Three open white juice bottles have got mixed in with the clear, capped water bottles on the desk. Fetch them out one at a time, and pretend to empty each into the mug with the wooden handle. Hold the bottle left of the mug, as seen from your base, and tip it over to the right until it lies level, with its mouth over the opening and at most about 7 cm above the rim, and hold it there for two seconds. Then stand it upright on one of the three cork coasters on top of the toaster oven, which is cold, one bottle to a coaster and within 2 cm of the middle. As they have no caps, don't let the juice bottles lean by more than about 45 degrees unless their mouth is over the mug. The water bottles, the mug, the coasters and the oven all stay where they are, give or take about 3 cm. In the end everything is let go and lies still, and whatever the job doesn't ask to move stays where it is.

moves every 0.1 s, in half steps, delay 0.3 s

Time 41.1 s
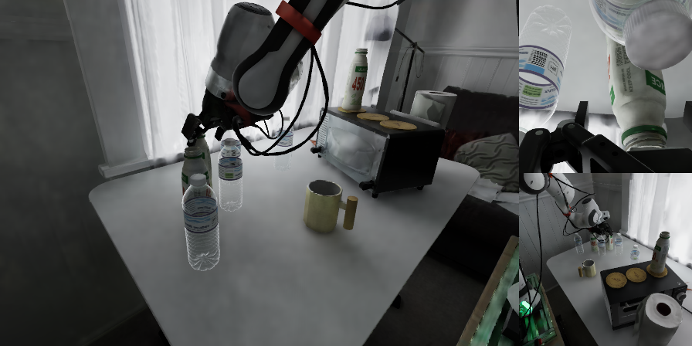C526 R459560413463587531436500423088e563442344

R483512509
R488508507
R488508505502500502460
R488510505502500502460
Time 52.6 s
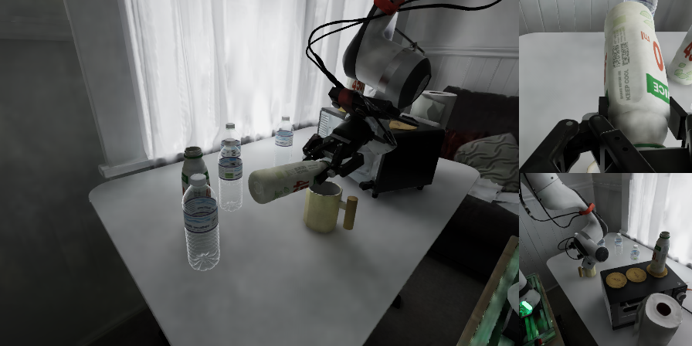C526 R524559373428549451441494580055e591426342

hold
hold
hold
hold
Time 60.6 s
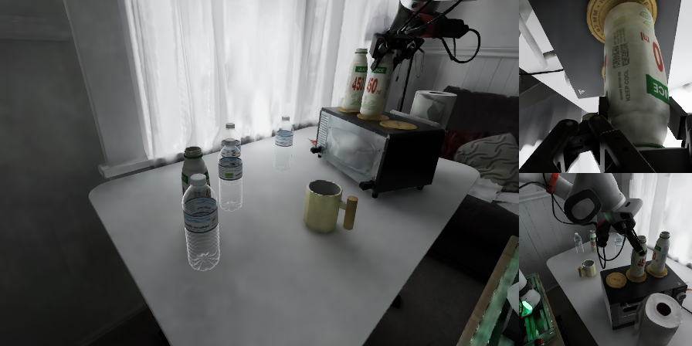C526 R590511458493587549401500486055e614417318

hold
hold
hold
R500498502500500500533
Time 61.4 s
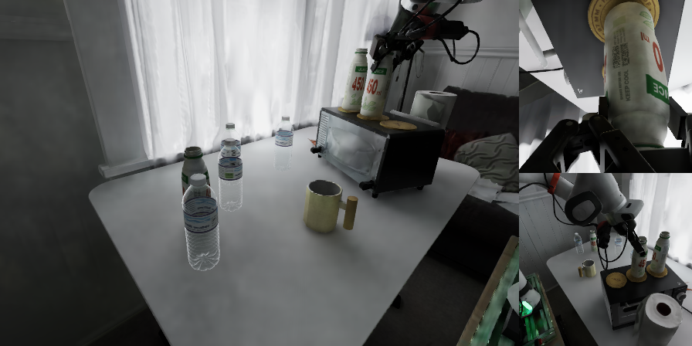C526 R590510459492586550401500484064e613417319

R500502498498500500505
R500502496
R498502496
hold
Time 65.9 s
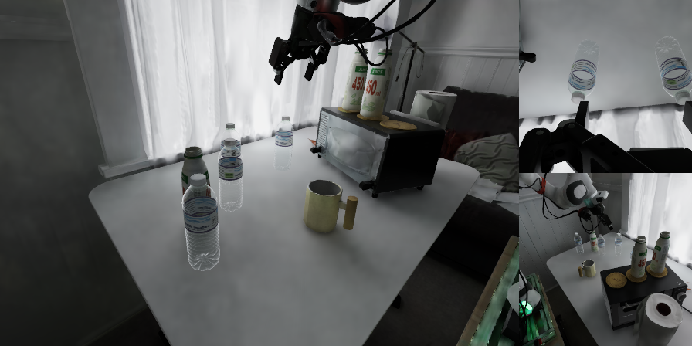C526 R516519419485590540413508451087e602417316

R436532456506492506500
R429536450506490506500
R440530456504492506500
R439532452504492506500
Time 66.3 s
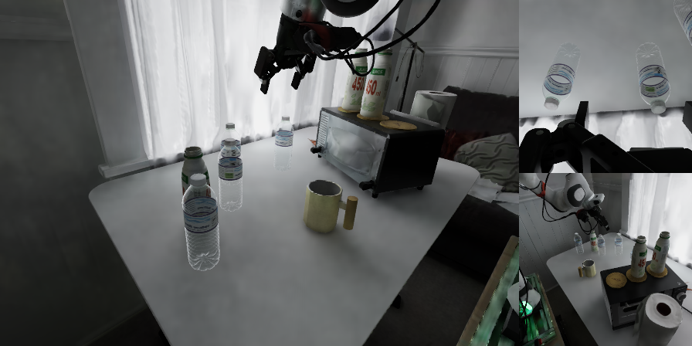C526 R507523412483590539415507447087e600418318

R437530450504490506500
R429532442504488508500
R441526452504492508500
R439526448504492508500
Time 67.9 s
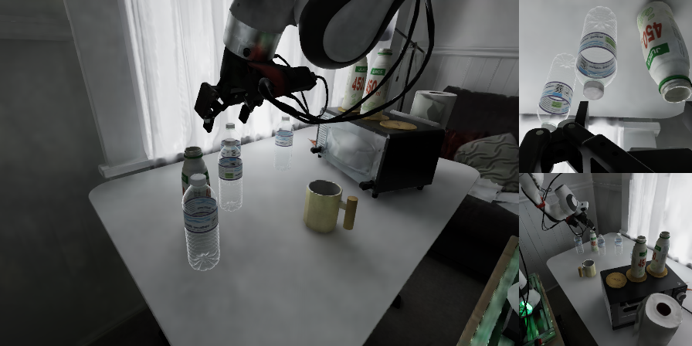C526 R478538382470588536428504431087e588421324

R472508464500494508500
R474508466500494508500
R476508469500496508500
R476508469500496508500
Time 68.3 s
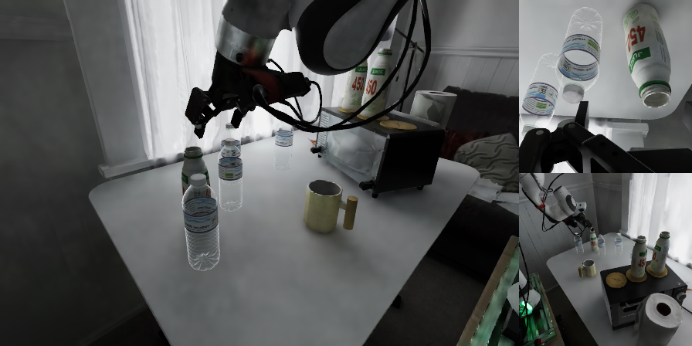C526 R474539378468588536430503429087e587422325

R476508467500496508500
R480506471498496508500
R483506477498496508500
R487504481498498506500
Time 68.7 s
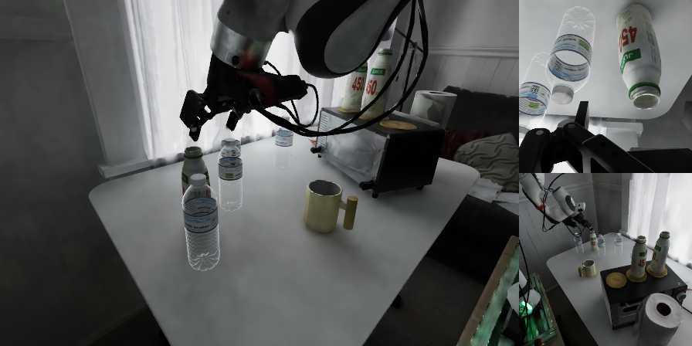C526 R472539375467587536431503428087e586422325

R489504483498498506500
R489504483498498506500
R491504483498498506500
R493504484
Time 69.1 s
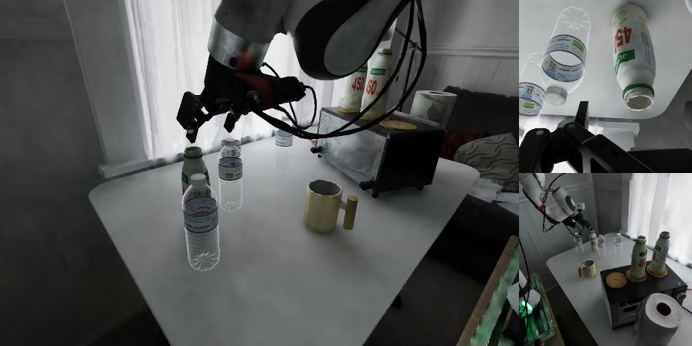C526 R472540375467587535431503428087e585422325

R497504488
R498502492
hold
hold
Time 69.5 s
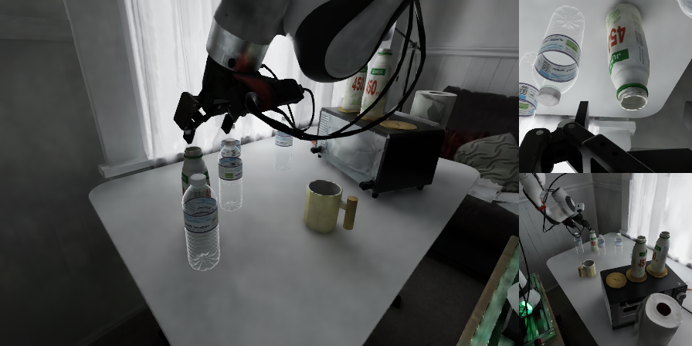C526 R470540373464587534432501427087e585422326

R504500500
R504500500
R504500500
R504498500
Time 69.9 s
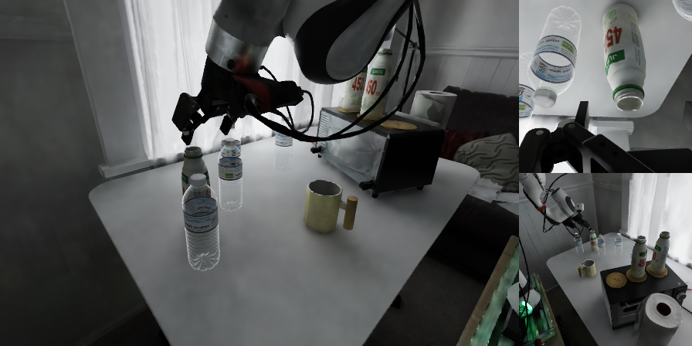C526 R470541372464587534432500427087e584423326

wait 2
R504498500
R504498502
R491524512
R481550521
R472564526
R458582534
R448590537
R444586537
R444582535
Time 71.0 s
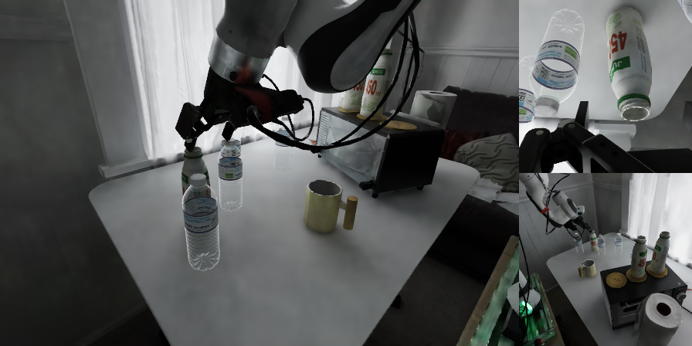C526 R470546374464587535432501427087e581425329

R446574533
R452558529
R459546524
R467530518
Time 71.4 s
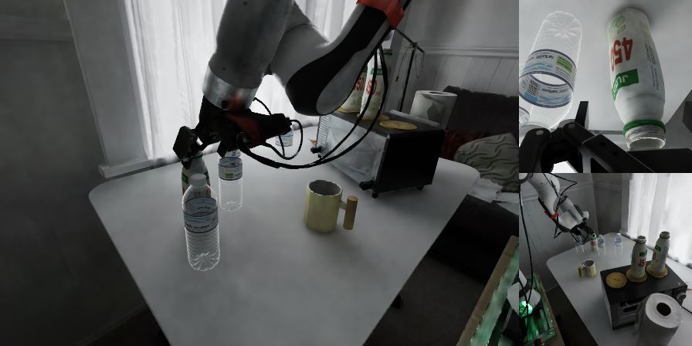C526 R466558378465587534432500427087e573431336

R473518514
R477510513
R481506511
R483506509504500502460
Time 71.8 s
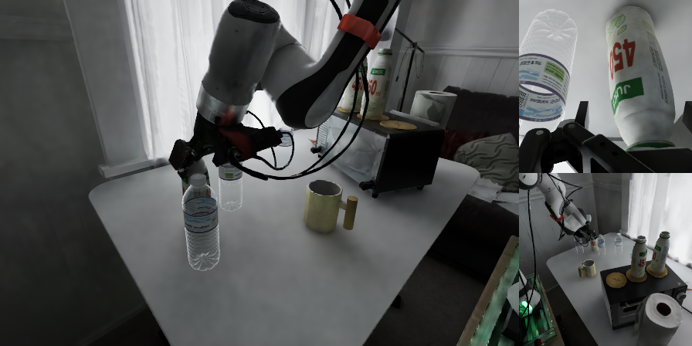C526 R463563380465587533432500427087e569435338

R483508509502500500460
R486510507502500500460
R490508505500500500460
R494506504500500500460
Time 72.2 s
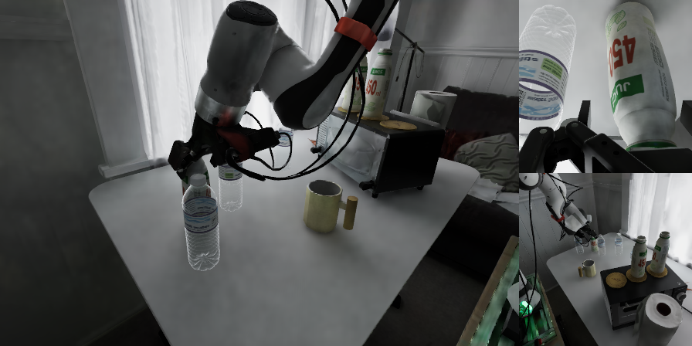C526 R462563381464587534432501427074e568436339

R500504502500500500460
R502482498500500500460
R504460496500500500460
R504426496
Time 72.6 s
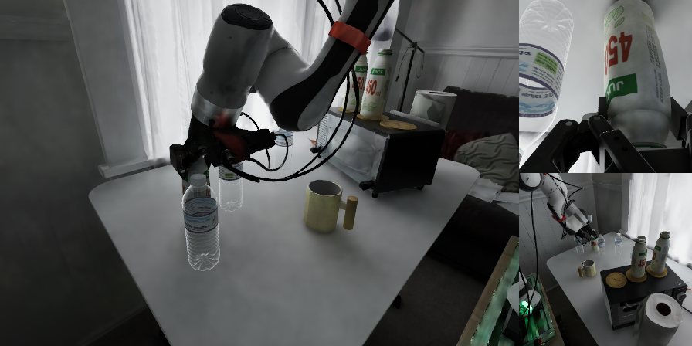C526 R460563382464587535432501427056e566437339

R506392496
R512404497
R526430498
R536464494502500492490
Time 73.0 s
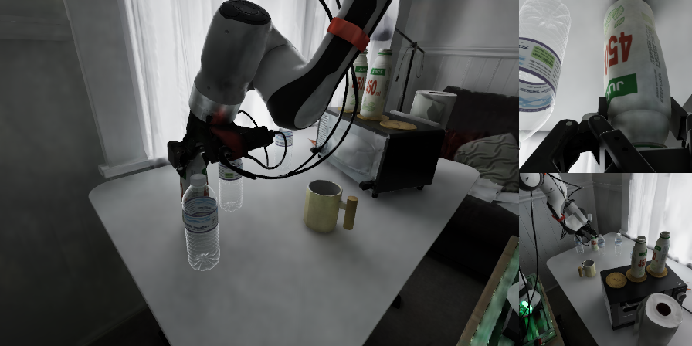C526 R457559382462586534431498427056e568435338

R536484494500500492490
R534490494500500492490
R526486496500498494490
R518486497
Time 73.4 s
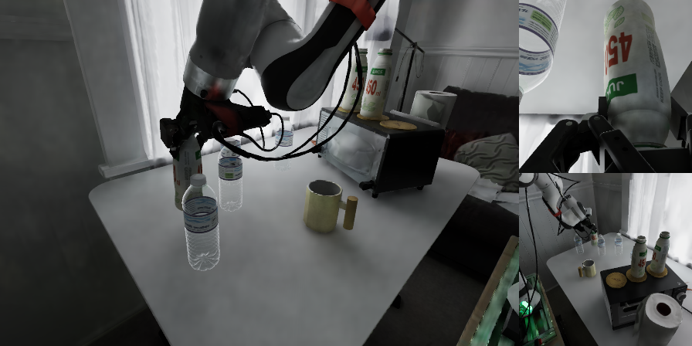C526 R457551382462586534431499427056e571432336

R510488499
R502494500
hold
R496502502
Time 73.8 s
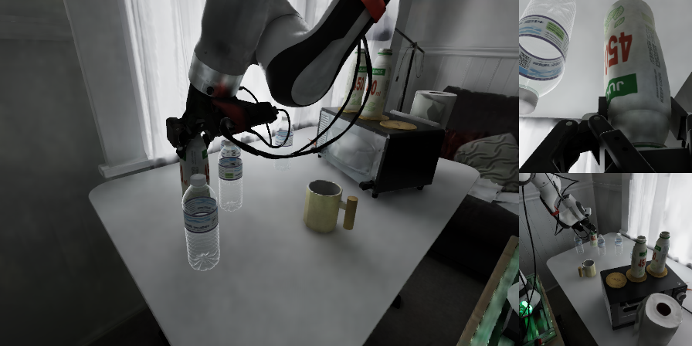C526 R461550381464587534432500427056e574430335

R494504502
R494504502
R494504502
R494504502
R494504502
R494504502
R494504502
R524498497492512498490
R554492493486524497490
R557490491488522495490
R579482491488526495490
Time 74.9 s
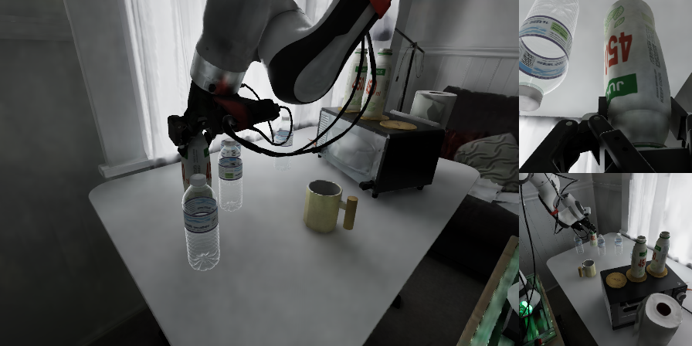C526 R461550381464587534431500428056e575429335

R595476489486530493490
R593474489488528493490
R603472494488530493490
R608472496488532493490
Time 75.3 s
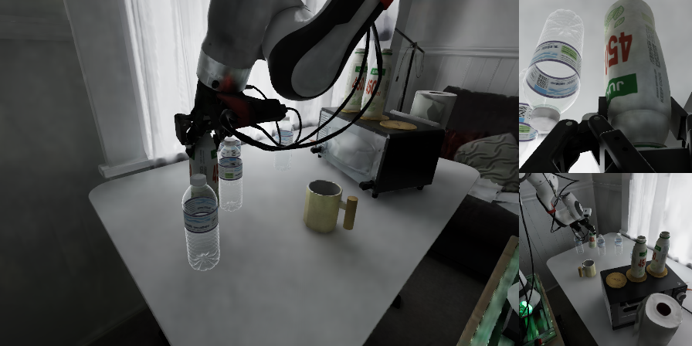C526 R468550381470591531421495438056e578428333

R602476498488530495490
R606478500488532495490
R610478500488534495490
R600480500488530495490
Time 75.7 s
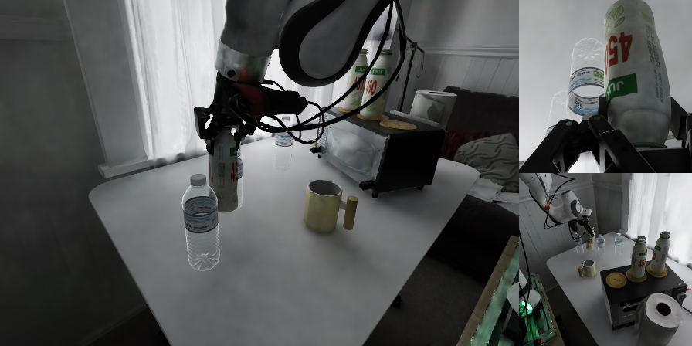C526 R481548381478594527413493452056e584424329

R604480500488532497490
R608480500488536497490
R596482500490532497490
R600484498488534499490
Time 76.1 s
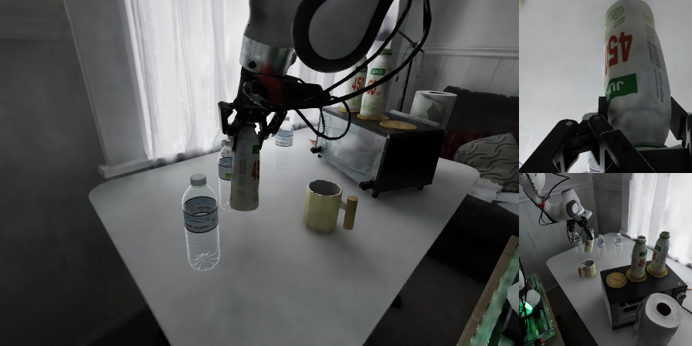C526 R493547382483596523406491467056e590421324

R604486496486536501490
R590488497488530501490
R597488494488534501490
R601490490484538503490
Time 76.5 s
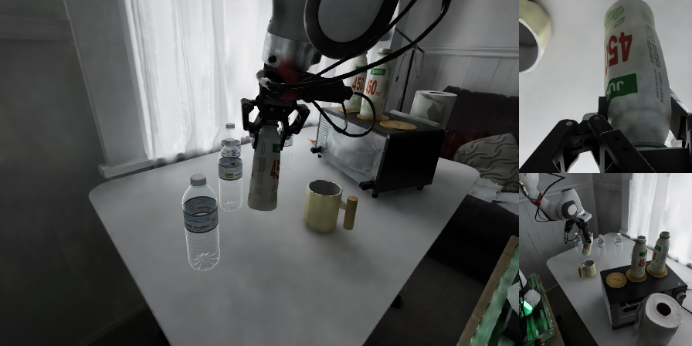C526 R505547382487598517402490485056e595418319

R581490491488530503490
R581492489488532505490
R581494485484536507490
R581500479479540511490
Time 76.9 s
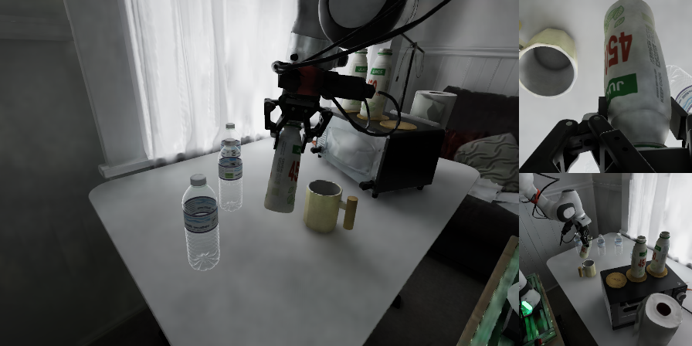C526 R517548381488599510401488503056e600417315

R579500477477542513490
R560500475473542514490
R540498474471540516490
R515496475467538518490
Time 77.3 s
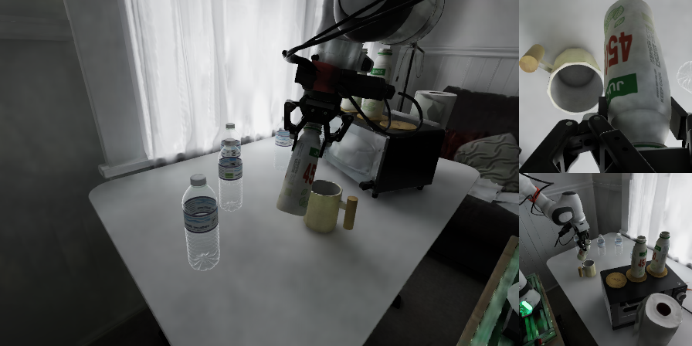C526 R527549379485599503404485523056e604416312

R499496478465534520490
R491498481461530522490
R487500487459528522490
R482506493459526522490
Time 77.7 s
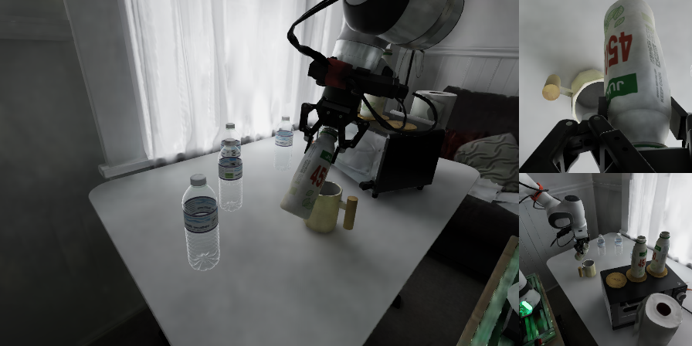C526 R531551376476597490412483544056e607416312

R480510499457524522490
R480516501457522524490
R482520503455520523490
R484524507456518526490
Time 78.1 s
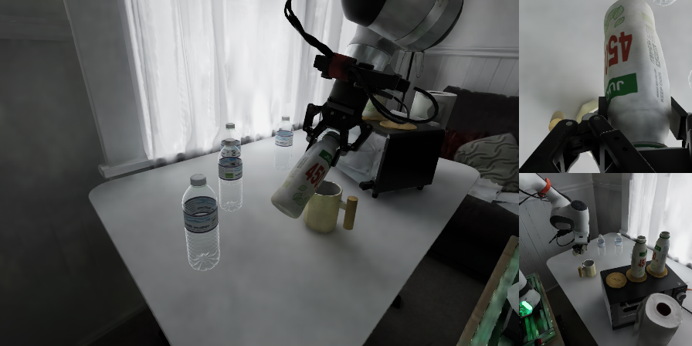C526 R529551373462589475421484559056e606417315

R485528509456518526490
R489530513458518526490
R493530516463516524490
R497526518469514520490
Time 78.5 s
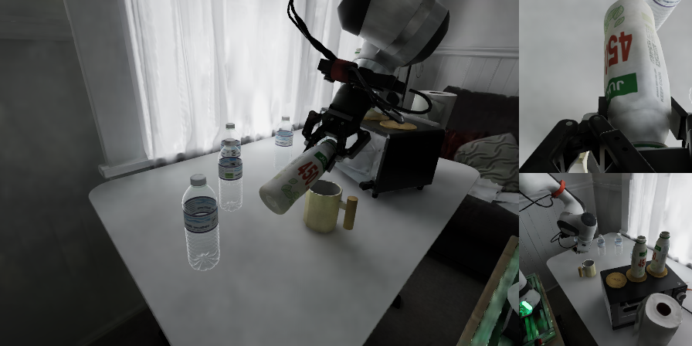C526 R526553371448575460429487569056e602418324

R497524518473512516490
R497522516475512517490
R497522514475512517490
R501522512479510513490
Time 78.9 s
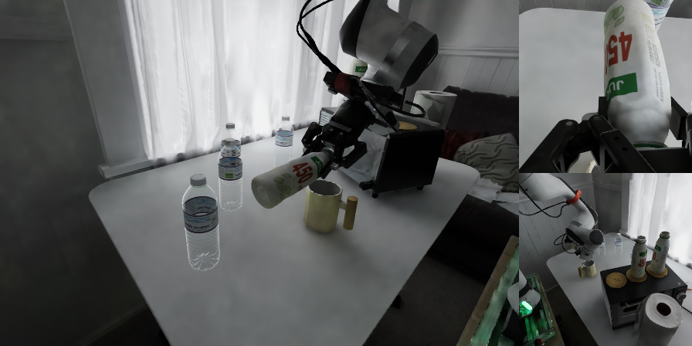C526 R525556371436561453435490576056e596422333

R505518510484508507490
R507514510490504503490
R508506508494502500490
R508502506
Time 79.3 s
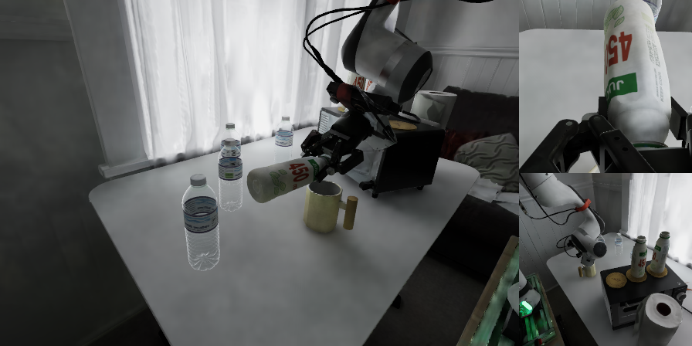C526 R523558372429551451440492579056e593425340

R508500506494502498490
R510500505494502498490
R510502503494502498490
R508504502
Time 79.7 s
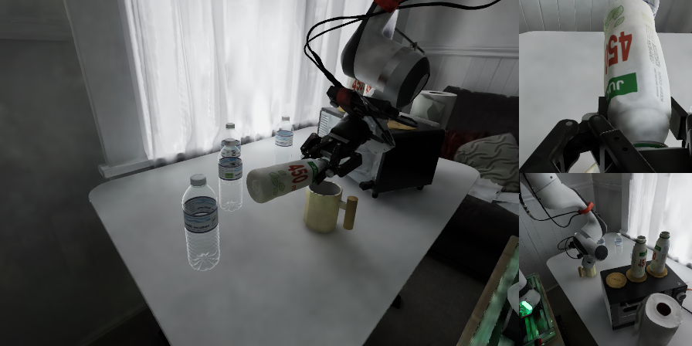C526 R523559373429550451440492579056e592426342

R506502500
hold
hold
hold
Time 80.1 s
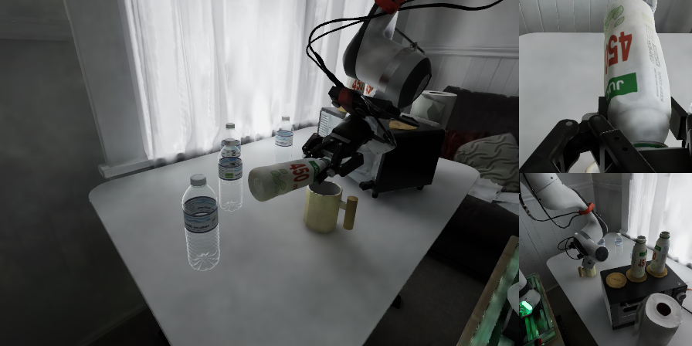C526 R524559373428549451441493580056e592426342

hold
R502500496
R502500496
hold
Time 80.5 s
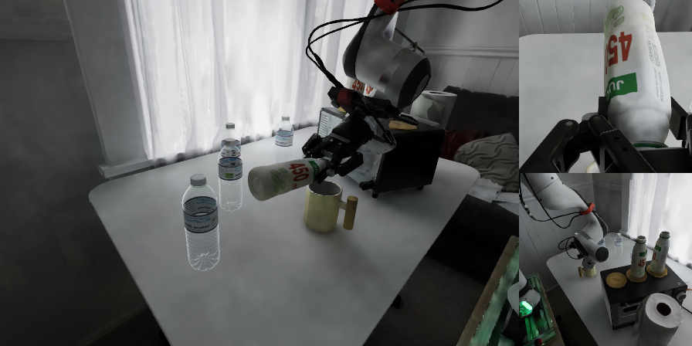C526 R524559373428549451441494581056e591426342

hold
hold
hold
hold
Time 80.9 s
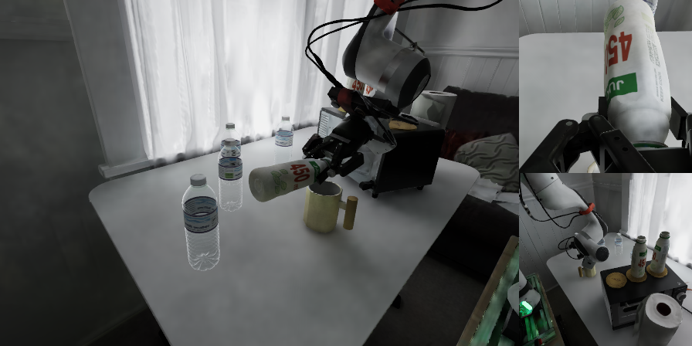C526 R524559373429549450440495580056e591426342

hold
hold
hold
hold
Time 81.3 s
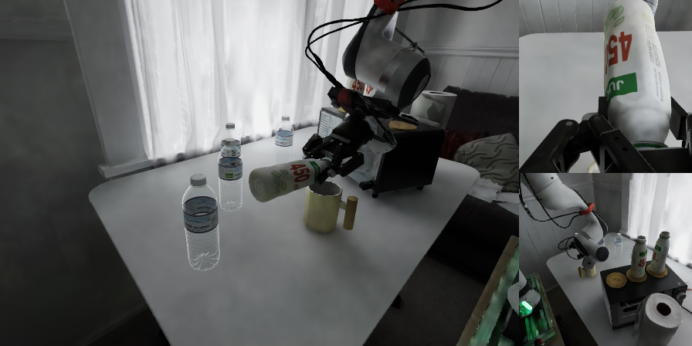C526 R524559373429549450440495580056e591426342

hold
hold
hold
hold
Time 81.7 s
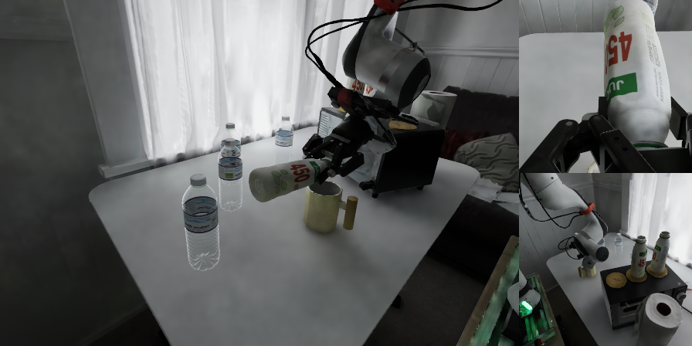C526 R524559373429549450440495580056e591426342

hold
hold
hold
hold
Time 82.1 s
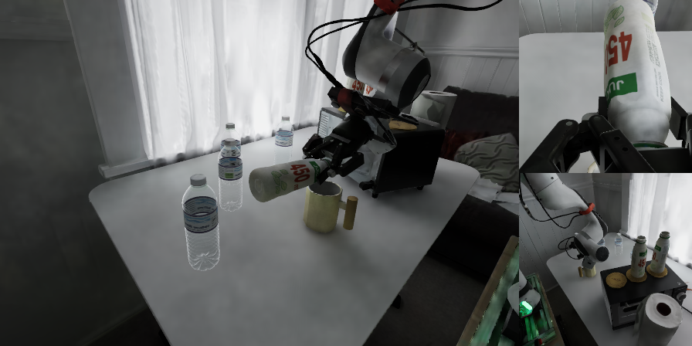C526 R524559373429549450440495580056e591426342

hold
hold
hold
hold
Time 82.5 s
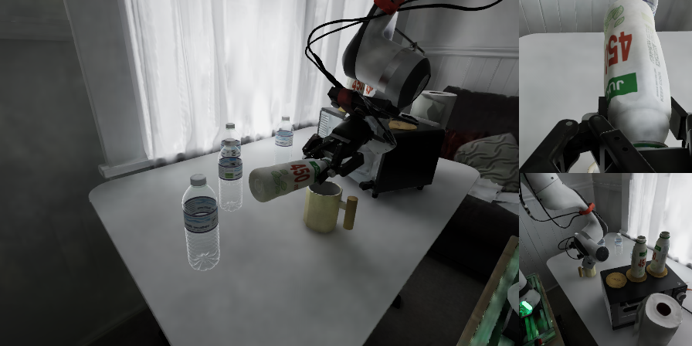C526 R524559373429549450440495580056e591426342

hold
hold
hold
R504496498509496486490
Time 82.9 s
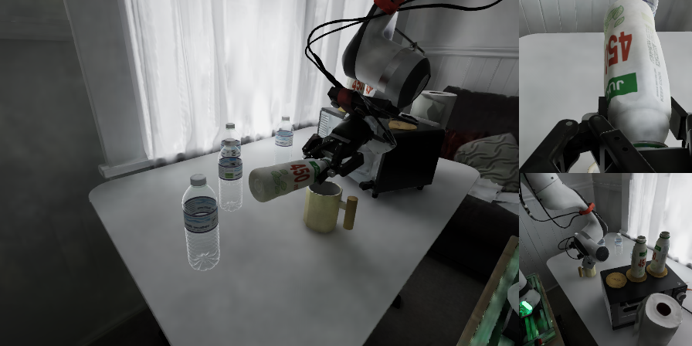C526 R524559373429549450440495580056e591426342

R508492498516492473490
R510490499524488461490
R508486496528486458490
R508484494533488456490
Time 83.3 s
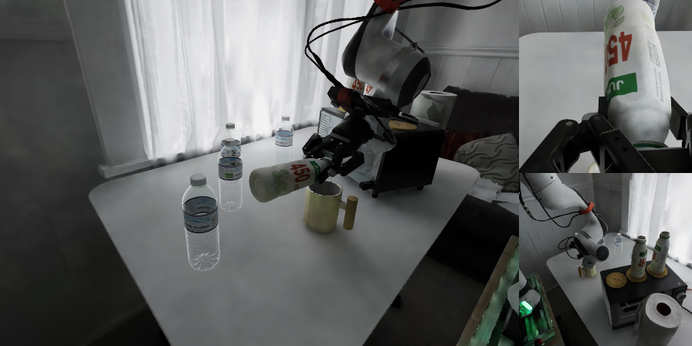C526 R525559373432553449438496579056e592425340

R512488495534488458490
R518490497536488460490
R520492499538488462490
R522490501540488464490
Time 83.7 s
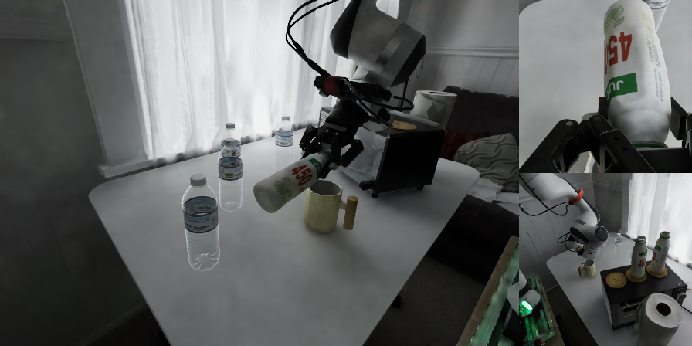C526 R526557374450573453432500573056e596421332

R520488503542488466490
R520482503542486470490
R520478503544484474490
R518470505543480478490
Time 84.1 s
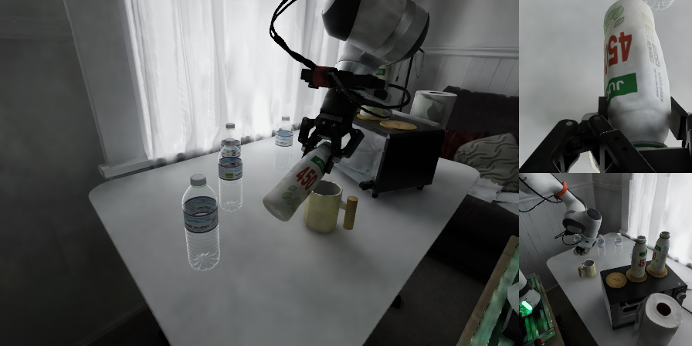C526 R529555375470589466426501567056e600418323

R518464507543476480490
R513448513543472484490
R509436519543470488490
R512420535541468490490
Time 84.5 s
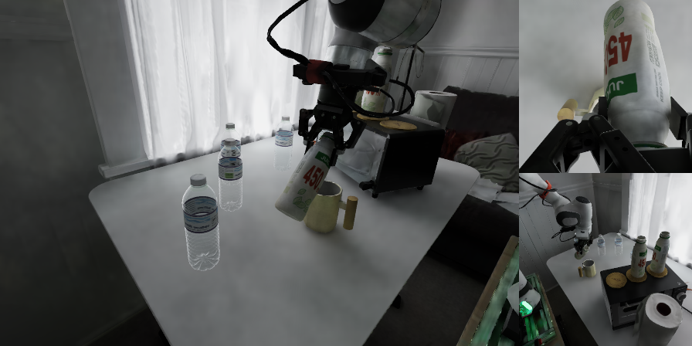C526 R531551377486598484420498559056e605417316

R515410547541466492490
R532404566537464492490
R548402579535462490490
R565406590531460490490
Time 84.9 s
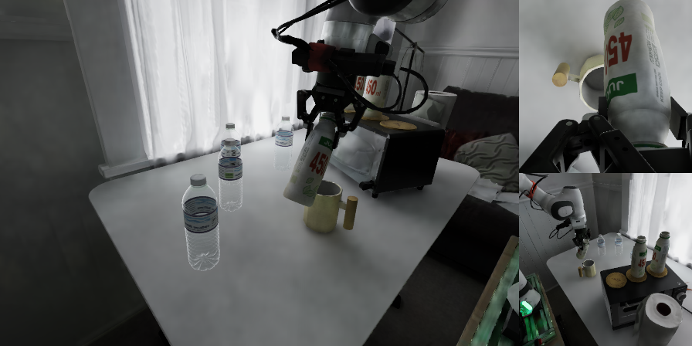C526 R531540381493600505411491544056e612416308

R572410598527460488490
R582416599523460489490
R588420599521462489490
R585432585517466489490
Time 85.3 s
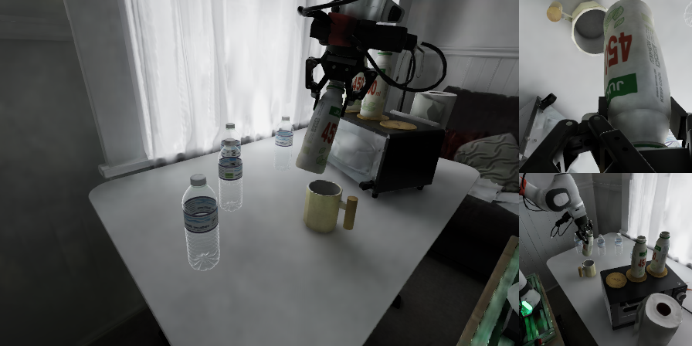C526 R538525394494597523405487528056e618417300

R578442573515470491490
R571450562511474491490
R548468543506478492490
R550470541506480492490
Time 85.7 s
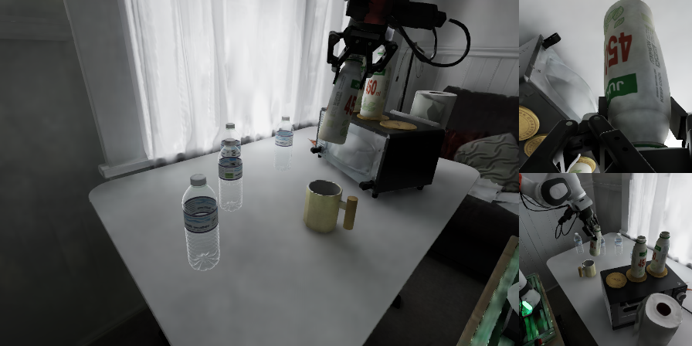C526 R551513408494594533402489513056e623418295

R556470543508480492490
R567466550508480492490
R554472541506482494490
R558474543508482494490
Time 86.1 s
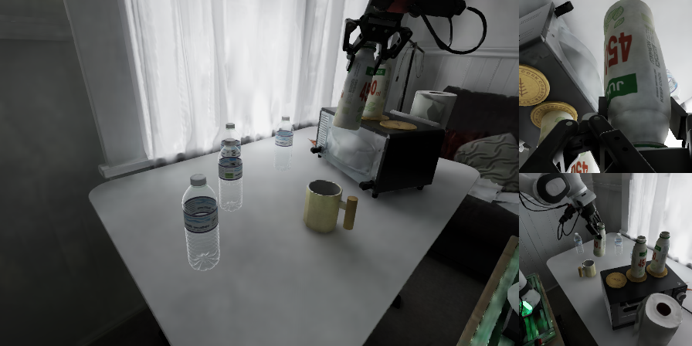C526 R559508414493593537401490506056e626419293

R564476544508482492490
R573476550510482493490
R558482541508484494490
R560486542508484494490
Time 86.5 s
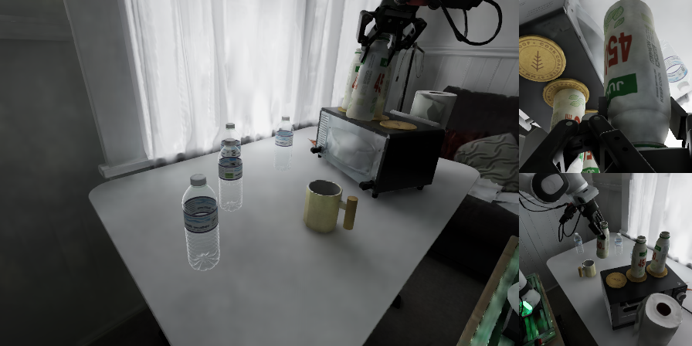C526 R568503420493591540400492501056e628420291

R566490544510484493490
R577492551510484493490
R562496542508486492490
R564506540508486492490
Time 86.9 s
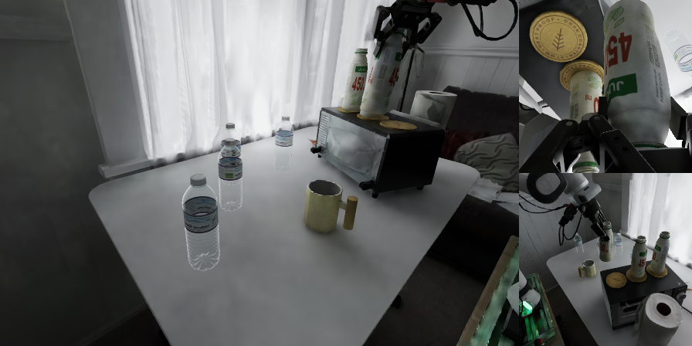C526 R578500425494590544400494498056e630421289

R566512540508486492490
R570518542508486492490
R556520533506486492490
R542534528504488492490
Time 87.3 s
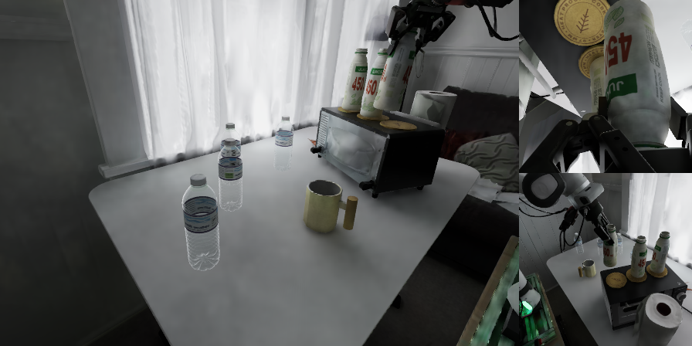C526 R589499430494588547400496495056e631421289

R529540526502488494490
R523546523502490494490
R521542523502490494490
R515540521500490494490
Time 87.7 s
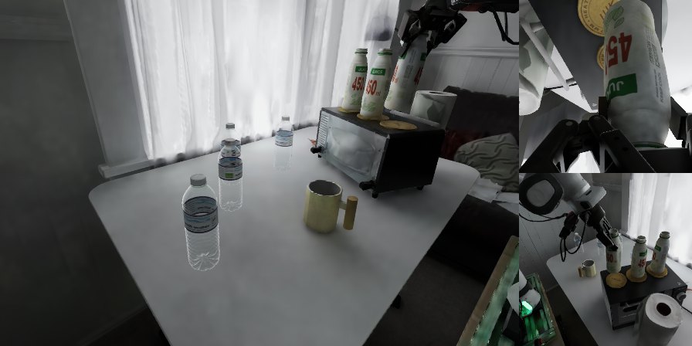C526 R596501432494587549400498493056e632421290

R511536517500492494490
R507534516500492494490
R507534514502492494490
R505534514502492494490
